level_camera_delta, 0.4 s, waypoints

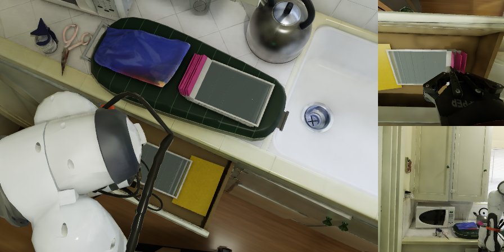R -209 1129 222, 0 100 0, -92 0 38, 4. Camera 997, 0 96 28, 100 0 0

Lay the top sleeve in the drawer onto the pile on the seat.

R527426490500500500496
